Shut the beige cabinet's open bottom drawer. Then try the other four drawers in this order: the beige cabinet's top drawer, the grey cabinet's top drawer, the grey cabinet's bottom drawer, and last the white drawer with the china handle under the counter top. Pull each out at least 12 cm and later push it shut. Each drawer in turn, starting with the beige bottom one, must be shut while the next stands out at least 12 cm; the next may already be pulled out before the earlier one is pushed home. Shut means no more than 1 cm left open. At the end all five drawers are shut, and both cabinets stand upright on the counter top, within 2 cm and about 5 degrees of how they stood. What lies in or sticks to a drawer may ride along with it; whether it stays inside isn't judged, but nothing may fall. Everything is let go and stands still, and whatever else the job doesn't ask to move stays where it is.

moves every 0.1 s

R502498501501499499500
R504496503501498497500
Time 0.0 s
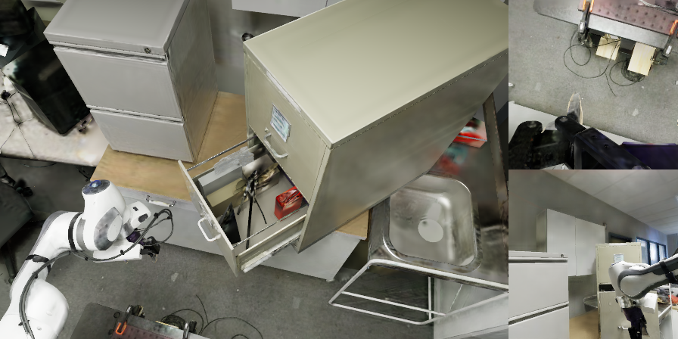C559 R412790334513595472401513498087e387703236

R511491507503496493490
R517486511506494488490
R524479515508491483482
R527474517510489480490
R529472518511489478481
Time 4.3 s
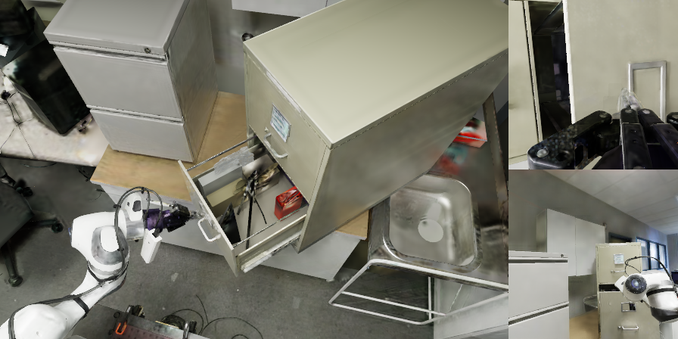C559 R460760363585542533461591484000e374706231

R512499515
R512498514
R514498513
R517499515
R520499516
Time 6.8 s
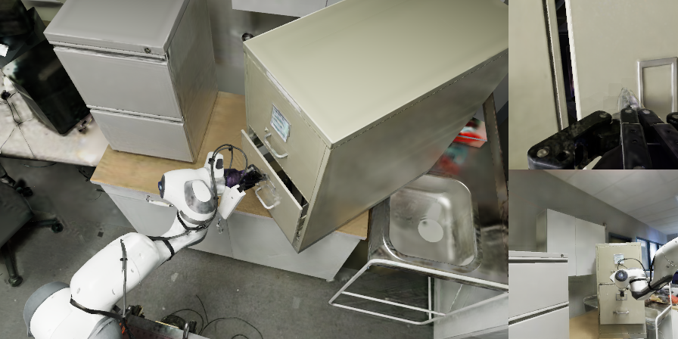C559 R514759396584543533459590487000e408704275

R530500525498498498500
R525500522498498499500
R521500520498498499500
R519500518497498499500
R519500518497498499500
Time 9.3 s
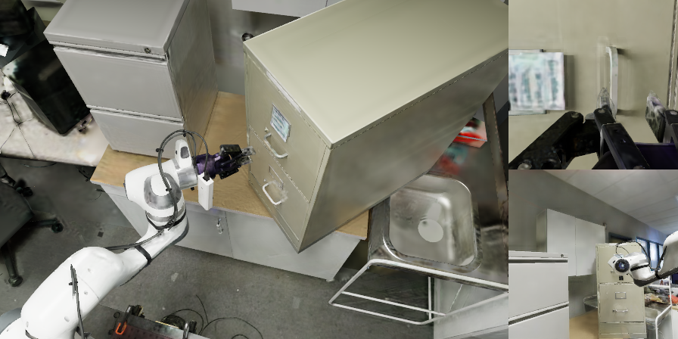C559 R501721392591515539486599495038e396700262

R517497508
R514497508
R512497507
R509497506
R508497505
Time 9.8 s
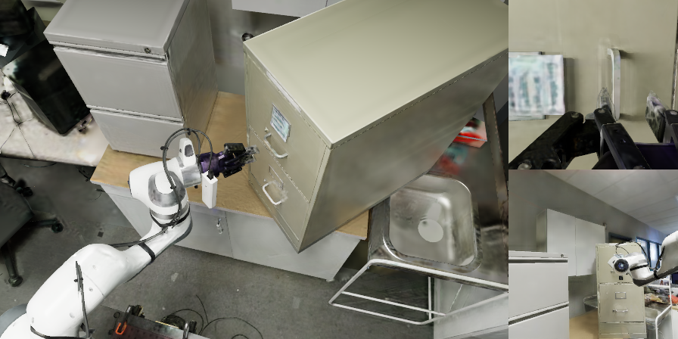C559 R504721393591515538486599495038e397700264

R506497504
R504498503
R501499502
hold
hold
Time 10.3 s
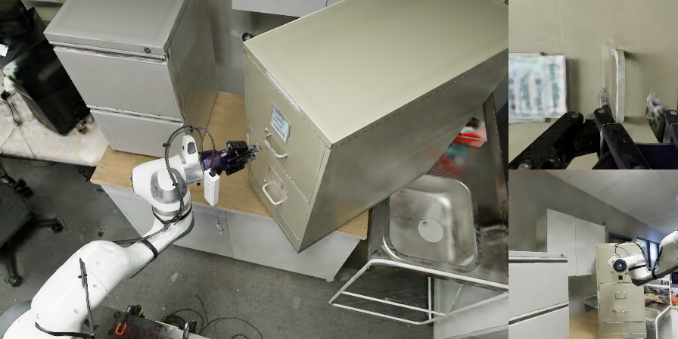C559 R505720394592514536487599495038e399701266

R499500499
R499500498
R499500498
R499500498
hold
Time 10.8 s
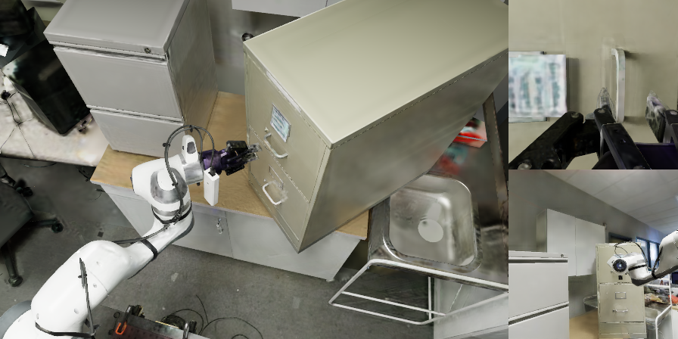C559 R505720394592514536487599495038e399701266

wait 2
R502500499
R505501500
R514502503
R521504507
R528505511
R531506515
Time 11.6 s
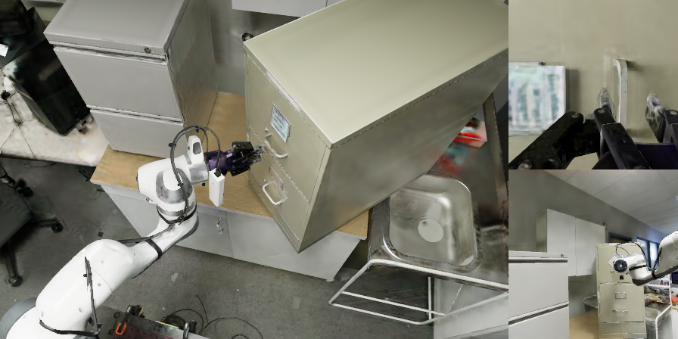C559 R511720394593514534487599494038e401701267

R529506517
R526505517501497501500
R519504515502497501500
R514502513502497501500
R509501511502497501483
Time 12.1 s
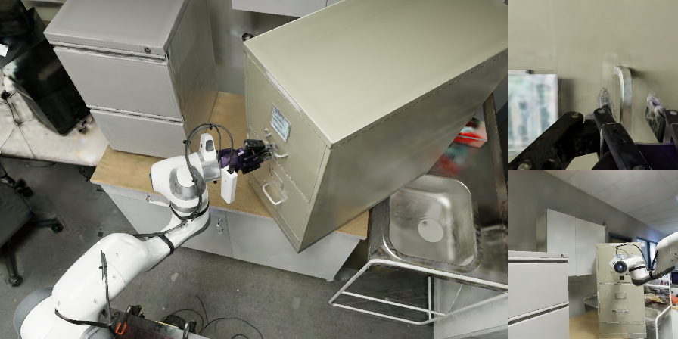C559 R518722396593514534487599494037e405702272

R506501509502497501483
R505501508502498501464
R504501507502498501474
R503501506501498501482
R503500506502498501489
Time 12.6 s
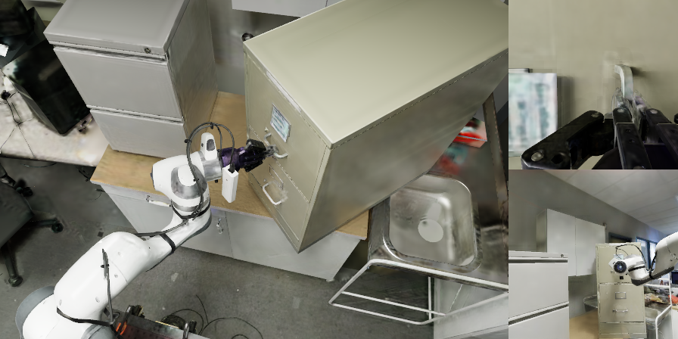C559 R518722397593514534487599494011e405702272

R498500503502498501489
R493500500502498501489
R481500493
R470500486
R457500478
R445500470
R440500467
R434500463
R432500462
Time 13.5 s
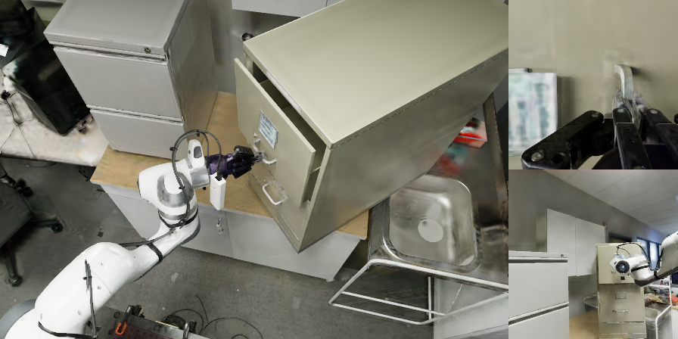C559 R508722391592514536487599494011e399701265

R433500462
R444500469
R449500472
R453500475
R456500477
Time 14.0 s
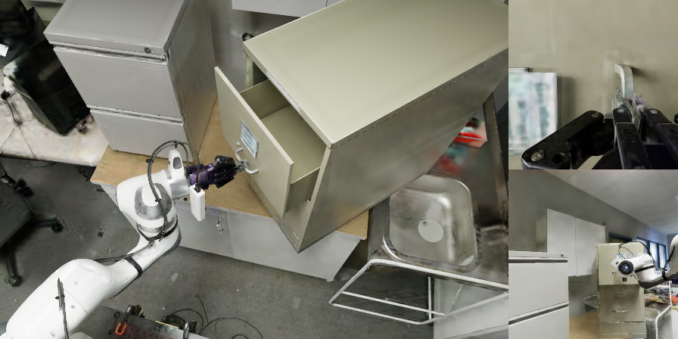C559 R496722384592514537488599494011e390700255

R459500479
R462500480
R465500482
R467500484
R471500486
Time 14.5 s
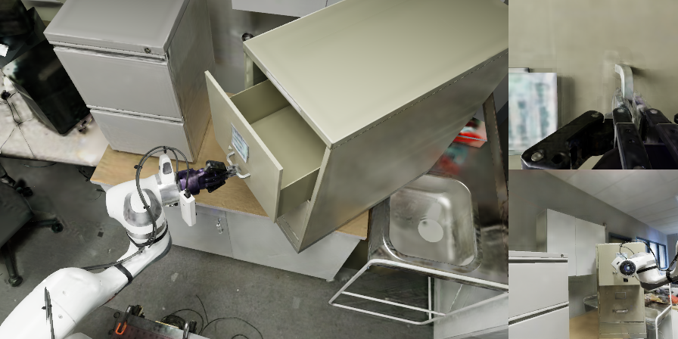C559 R491722380592514537488599494011e387700250

R472500487
R473500487
R477500490
R481500492
R482500493
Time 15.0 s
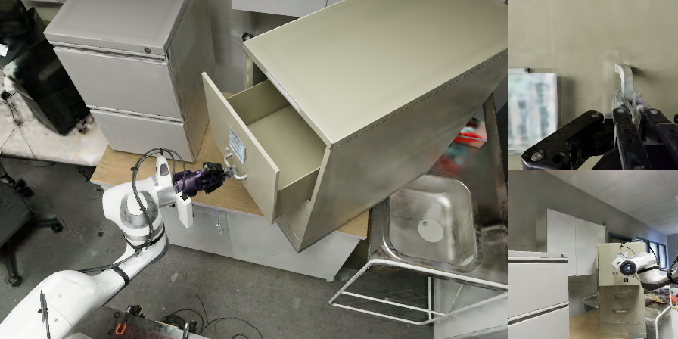C559 R489722379592514537488599494011e386701249

R482500493
R482500493
R482500493
R483500493
R484500494
R485500495
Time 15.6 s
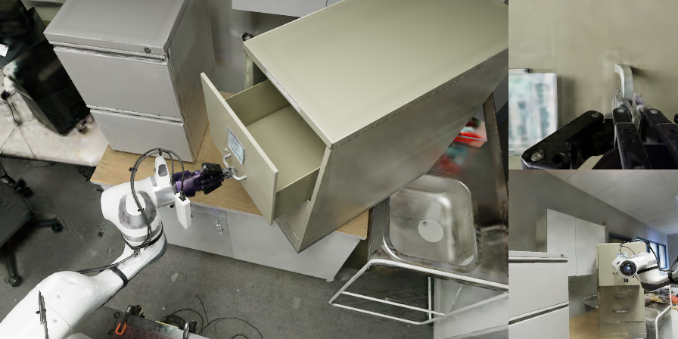C559 R488722379592514537487599495011e385701249

R485500495
R485500495
R485500495
R485500495
R486500495
R486500495
R486500495
R486500495
R486500495
R490500498
R495500501
R508500509
R520500517
R523500518
R535499526
R546499532
R553499537
R559499541
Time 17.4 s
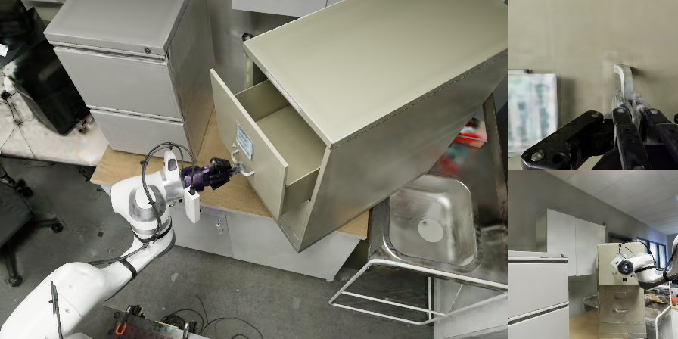C559 R496722383592514535487599495011e390700254

R562499543
R554499538
R550499535
R546499533
R541499530
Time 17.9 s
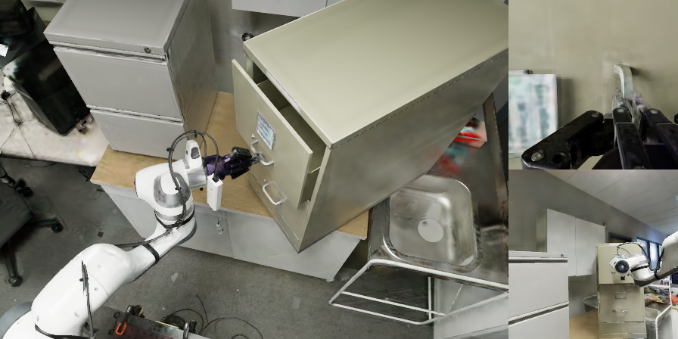C559 R509722392593515535486599495011e399701265

R538500527
R532500524
R527500521
R524500519
R521500517
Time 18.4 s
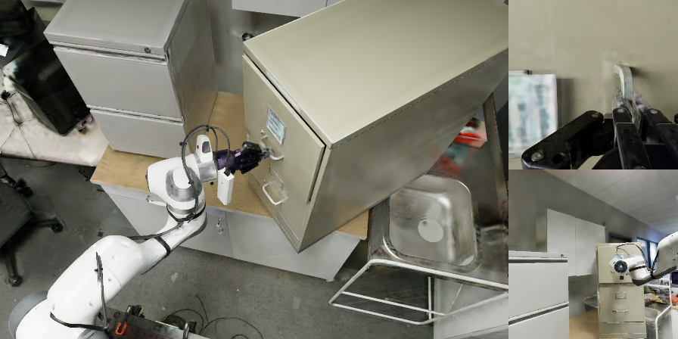C559 R515722395593515535486599495011e404702270

R520500516
R519500516
R519500516
R519500516
R515500514500498499514
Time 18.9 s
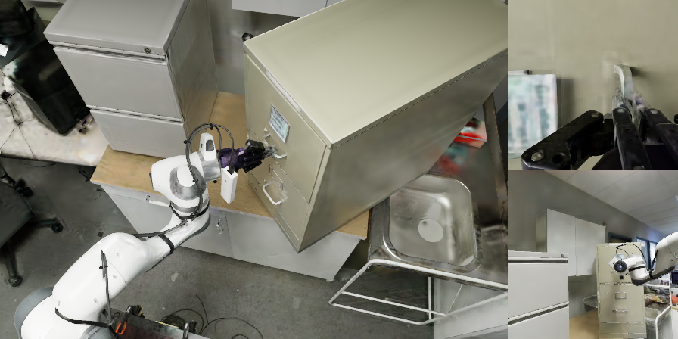C559 R517722397593515534486599495011e405702272

R511500511
R504500507500498499527
R498501500500498499519
R493502497500498499511
R489502494
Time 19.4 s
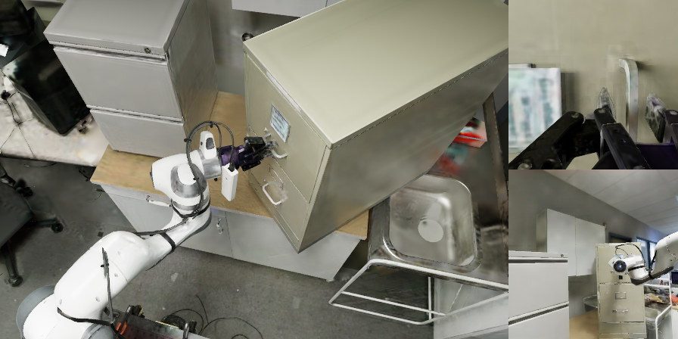C559 R517721399592514536487599495038e405702272

R476500488
R465498484
R469499483
R466498482
R463497481
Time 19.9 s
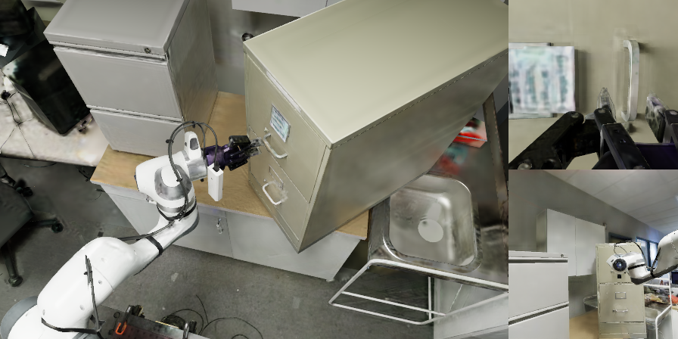C559 R506717398591512539489599495038e400701267

R465499483500503502500
R461499488500501501500
R459499492500499500500
R460500494500498500500
R460500499501497499500
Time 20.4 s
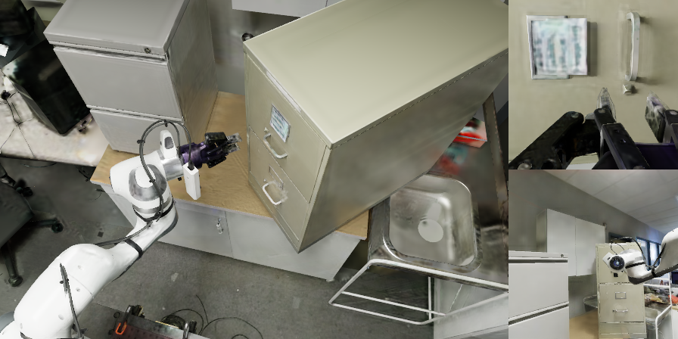C559 R490713399590510543490599497038e394700261

R460500502503495498500
R460500506504494498500
R471502503504496498500
R471501505504495497507
R469500507505494497507
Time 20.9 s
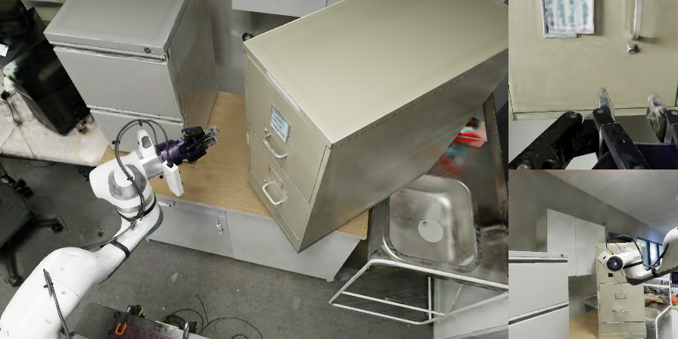C559 R475711404586506551493600500043e391700258

R464498510505492496505
R472500507504494497500
R471499508504493497500
R469499509505492497500
R464498512506491497500
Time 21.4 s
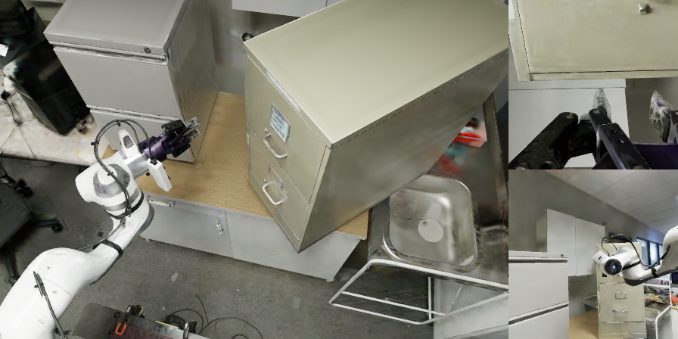C559 R461708409580499560498600505045e389700257

R471500509504492498500
R470500510504492498506
R468499511505491497506
R463498514505490497505
R471500510504492498500
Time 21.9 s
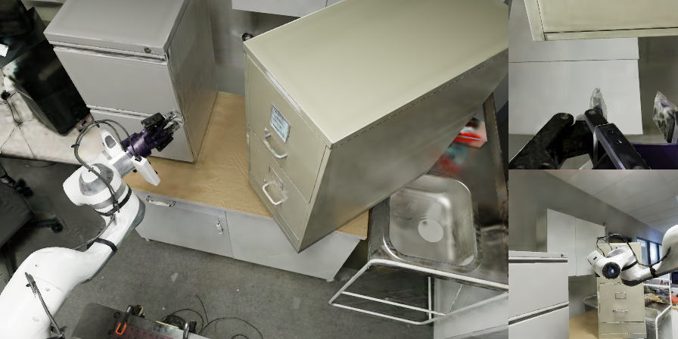C559 R447705415573492568501599510051e388700257

R470500511504492498500
R469499513505491497500
R464497516505490497500
R473499513504492498500
R472499515504491498505
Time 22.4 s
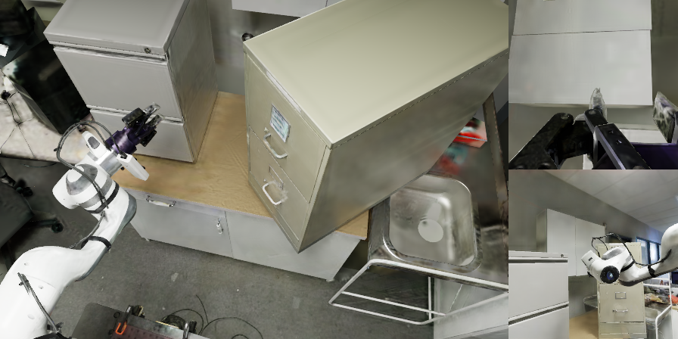C559 R433702420565486575504599515052e388700257

R470497518505491497505
R465496521505490497500
R473498519504492498500
R472497521504491498500
R470496523505491498500
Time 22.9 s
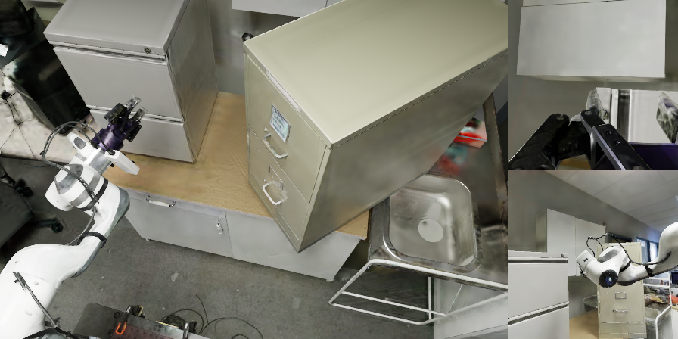C559 R420700424555479581506598521057e387700258

R465495526506490497500
R473498522505492498500
R472497523505492498506
R471496524505492498506
R465494526506490497500
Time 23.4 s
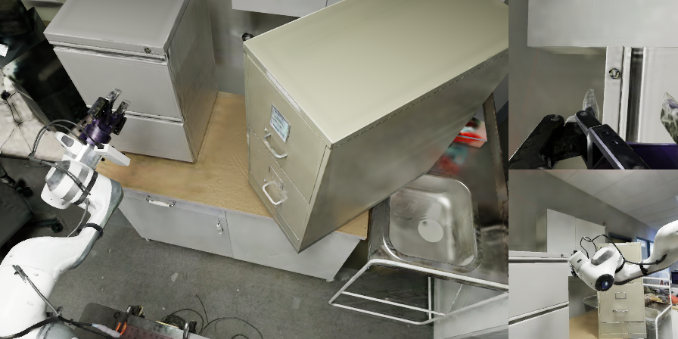C559 R406697430544473586508596526063e388700261

R473496522505492498500
R472497523505492498507
R470496524505492498507
R464495527506491497506
R472496523505492498500
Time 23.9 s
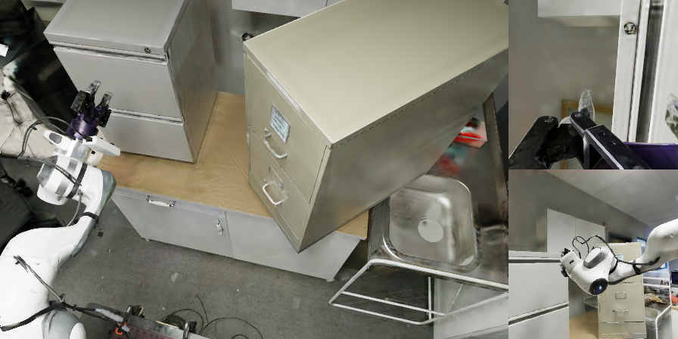C559 R392694436533466588509594533070e389701266

R471497525505492498500
R470496526505491498500
R465495528505490498500
R473497524504492499500
R477497531504493499500
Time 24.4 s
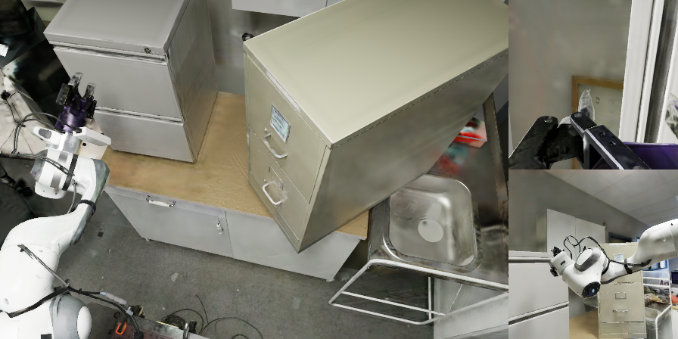C559 R379692442522461589509592538070e390702273

R481496535504494499500
R485497536503494499500
R493499537502496500500
R499501536502497501500
R503501533
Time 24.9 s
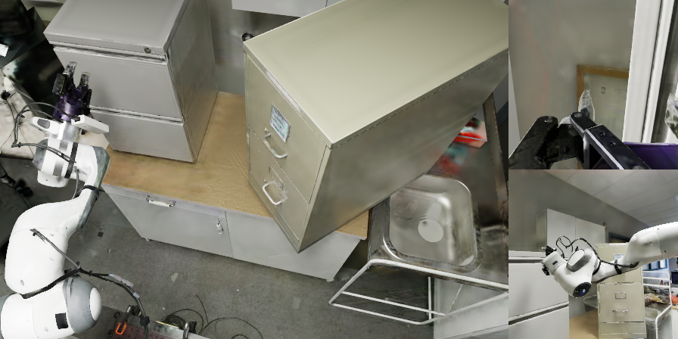C559 R375689451518458589508591541070e392704282

R503502530
R503502526
R501503522
R501503520
R501504519
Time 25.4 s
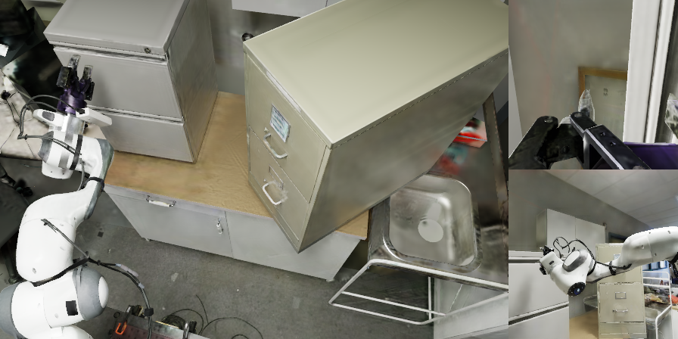C559 R376689457518457588506590543070e393707289

R501504519
R501505518
R501505515498499498500
R500506513498499498500
R500505510498499497500
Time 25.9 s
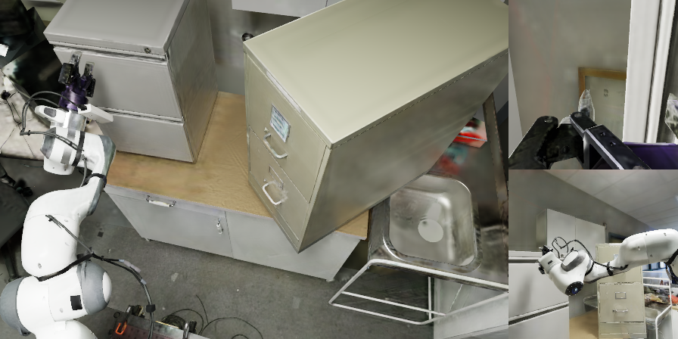C559 R376688460518457588506590543070e394708292

R499506509498499497500
R500506508498500497500
R500506508498500498500
R500506507
R500504506
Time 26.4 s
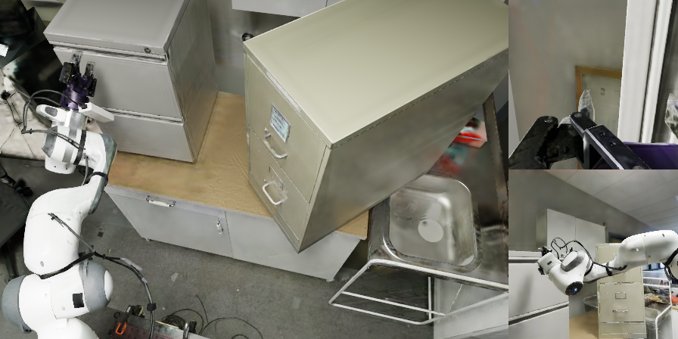C559 R376689461517458589507591542070e394709293

R500502503
hold
hold
R499498499
hold
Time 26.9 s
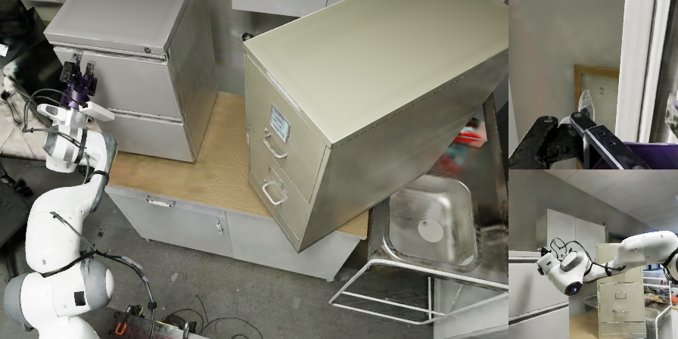C559 R376690462517458589508591542070e394709294

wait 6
R501501502
R502500505
R503499512
R503498517
R503498519
R503498520
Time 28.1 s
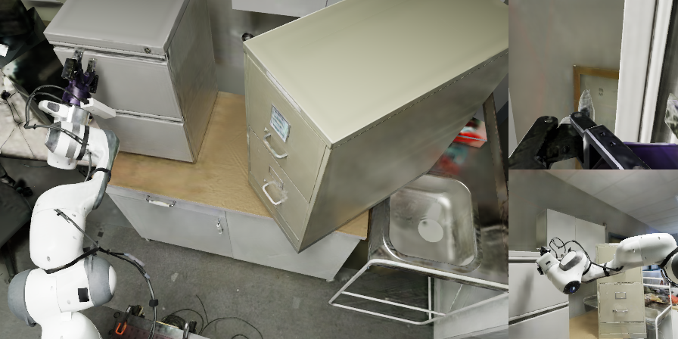C559 R377689465517458589508591541070e395711297

R502498518
R501497517
R500497515
R499497513
R499496512
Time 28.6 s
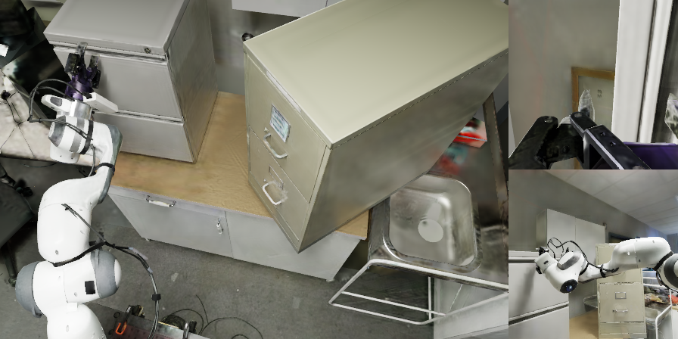C559 R378689470517458589507591541070e396714302

R500496511
R500496509
R499497507
R499498505
R498499504
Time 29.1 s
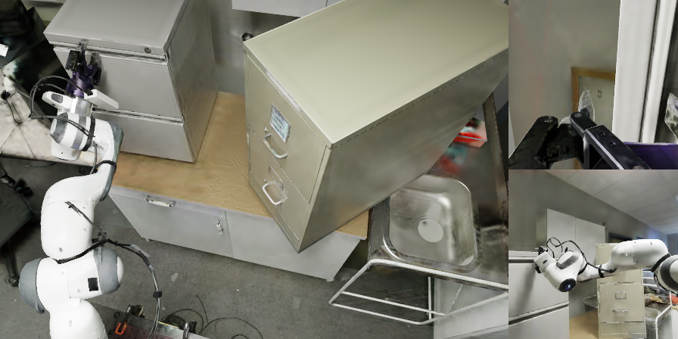C559 R378688472517458589507591541070e396716304

R498499503
R498499502
R499499502
hold
hold
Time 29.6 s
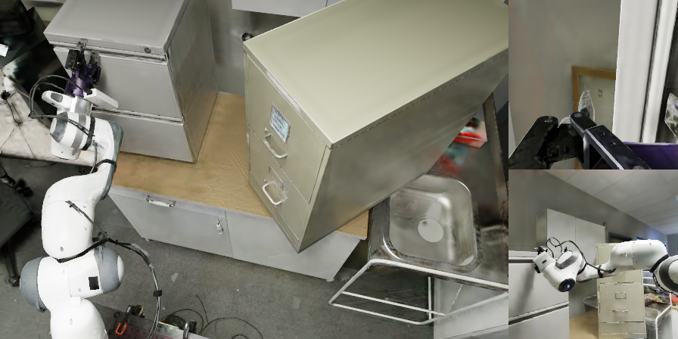C559 R378688472517458589507591541070e396716305

hold
R500499500
R500497499500500499491
R500496499500500499491
R500494499500500500482
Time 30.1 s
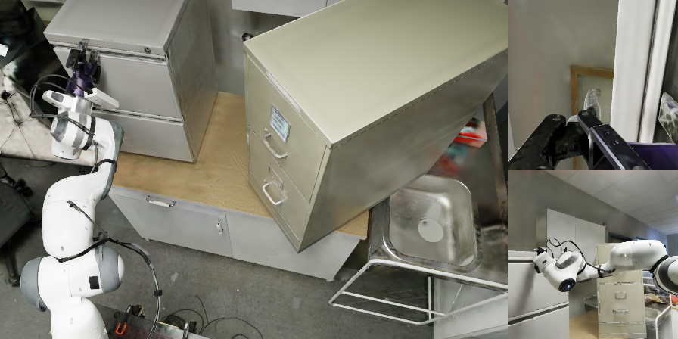C559 R378688473517459590508591541060e396716305

R500489498501500500489
R500488497501500500491
R500483496
R500483496
R500483496
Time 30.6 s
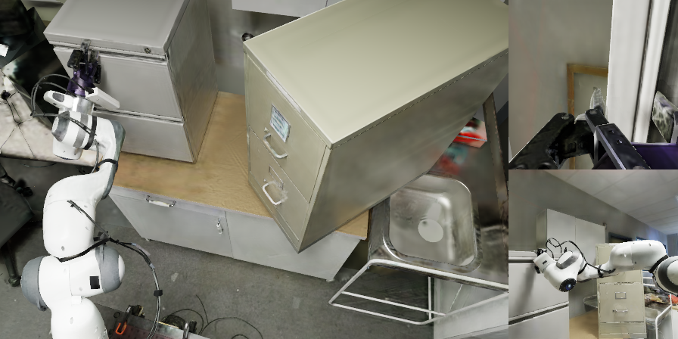C559 R378689473516460590508592539050e396716305

R499483494503501501500
R499483492503501501500
R498483486503501501500
R497484480503501501500e492486480
R495484469503501501500e490479469
R493484458503501502500
R491484445503500503500
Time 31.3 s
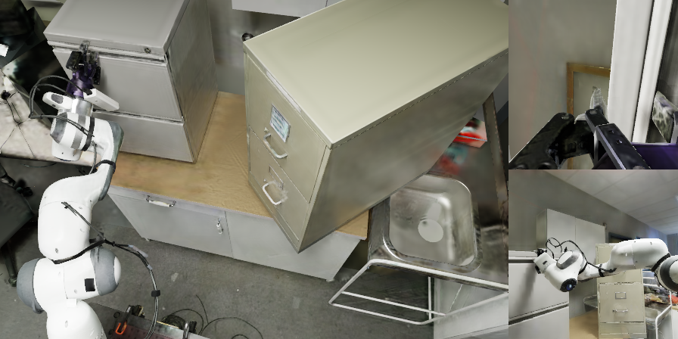C559 R377689471516460590510592539050e394715302

R489484434503500503500
R490484440503500503500
R489484435504500503500
R488484431504501503500
R489484437505501503500
